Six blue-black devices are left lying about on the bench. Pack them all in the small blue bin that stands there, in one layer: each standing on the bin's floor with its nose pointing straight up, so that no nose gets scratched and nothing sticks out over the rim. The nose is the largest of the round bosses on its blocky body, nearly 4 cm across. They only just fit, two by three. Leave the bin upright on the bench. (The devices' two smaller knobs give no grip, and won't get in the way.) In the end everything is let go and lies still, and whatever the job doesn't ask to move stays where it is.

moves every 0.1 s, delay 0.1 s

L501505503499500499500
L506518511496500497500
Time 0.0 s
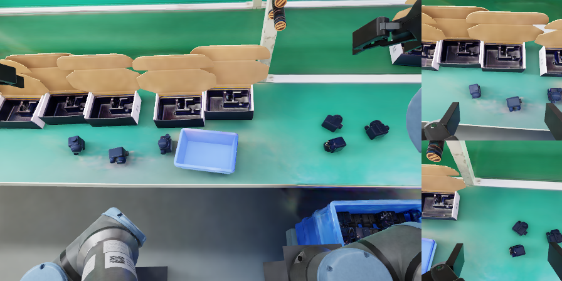C563 R573588338498587549600501502087 L393592330500589546600499501088

L514537522493500495500
L526558532489501493500
L540577537485501493500
L555591536482501494500
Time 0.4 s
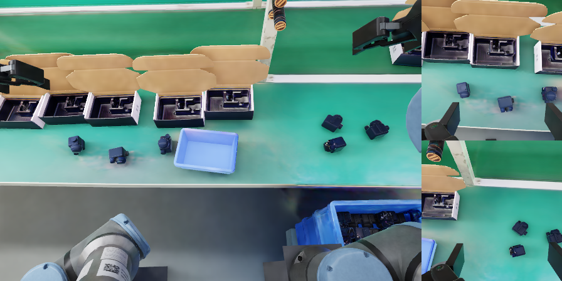C563 R573588338498587549600501502087 L399606338506593537600493501088

L569601528481500498500
L579605516481501501500
L583604502483501504500
L579595489485501505500
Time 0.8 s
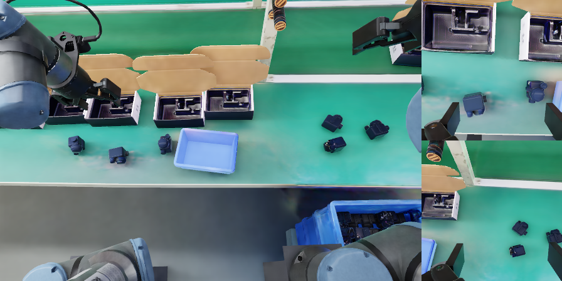C563 R573588338498587549600501502087 L424642347509599515600491502088

L568582480488501507500
L552563479491501506500
L532540484495501505500
L514518492
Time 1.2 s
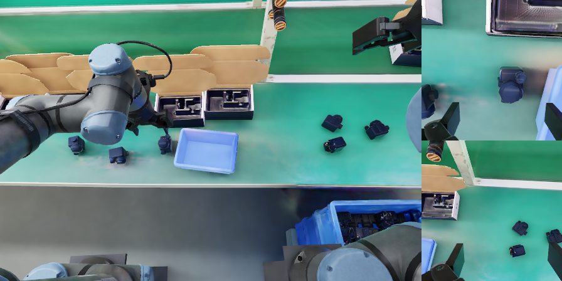C563 R573588338498587549600501502087 L447670341501600501600499502088

L503505498
hold
hold
hold
L501504500500500500467
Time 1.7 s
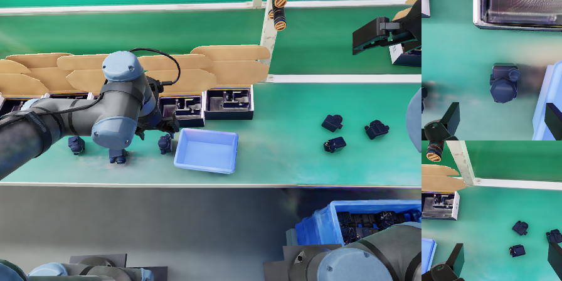C563 R573588338498587549600501502087 L449672340500600500600500502088

L503509500500500500467
L503513500500500500468
L503513500500501500484
L502513500
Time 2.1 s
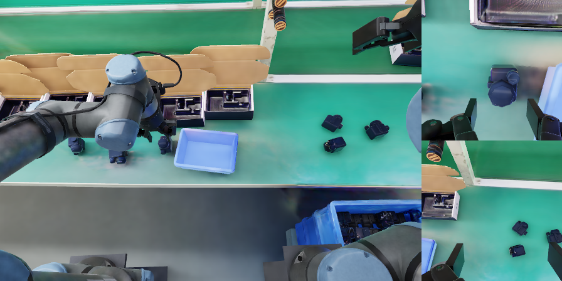C563 R573588338498587549600501502087 L450675340500600500600500502055

L501513499
L500514499
L500513499
L500511500
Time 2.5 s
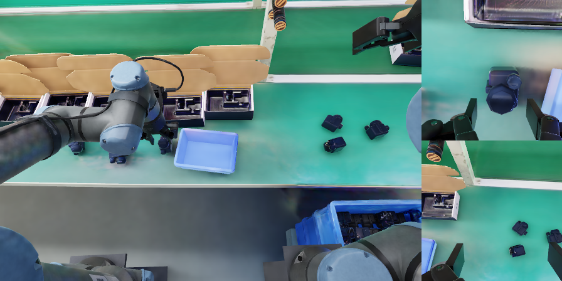C563 R573588338498587549600501502087 L450680340500600500600500501055

L500509500
L500506500
L500504500
L500500500500500500460
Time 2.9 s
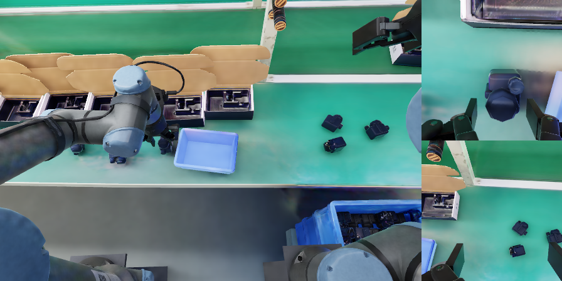C563 R573588338498587549600501502087 L450683340500600500600500501055

L500498499500500500460
L500497499500500500460
L500496500500500500463
L500494500500500500469
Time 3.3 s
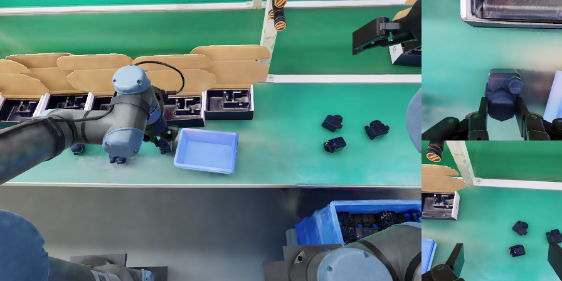C563 R573588338498587549600501502087 L450683340500600500600500501032

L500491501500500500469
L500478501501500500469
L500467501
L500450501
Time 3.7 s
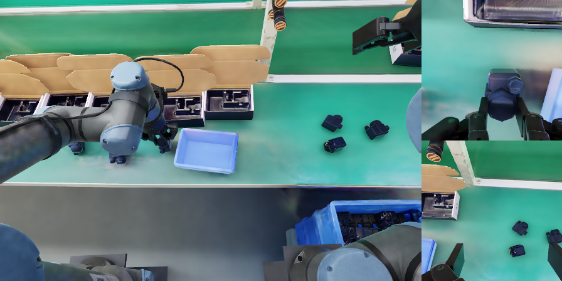C563 R573588338498587549600501502087 L450678340500600500600500501032

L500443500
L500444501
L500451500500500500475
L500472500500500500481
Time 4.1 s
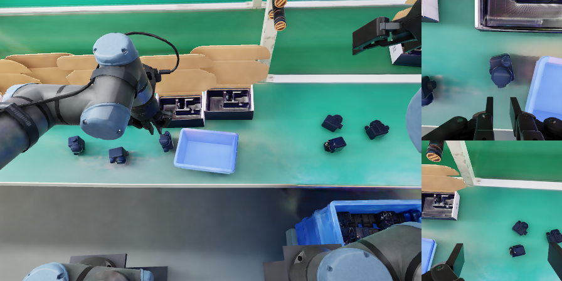C563 R573588338498587549600501502087 L450659340500600500600500501016

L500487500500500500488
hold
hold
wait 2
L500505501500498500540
